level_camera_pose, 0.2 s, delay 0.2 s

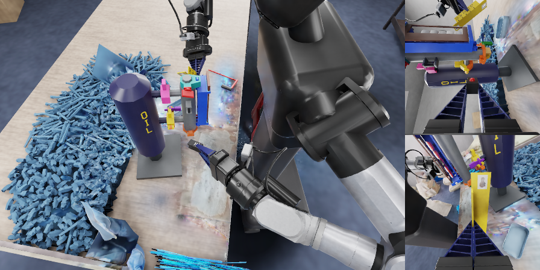R -22 638 682, -3 44 -90, -90 39 22, 3. L -8 625 344, -62 16 77, 12 99 -11, 24. Camera 887, 0 85 53, 100 0 0
R495660421497544410410539522003 L498656336438516577512599489024

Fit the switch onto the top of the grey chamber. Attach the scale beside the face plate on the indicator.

R497652410499534406406533513000 L499655341438501579502600499000
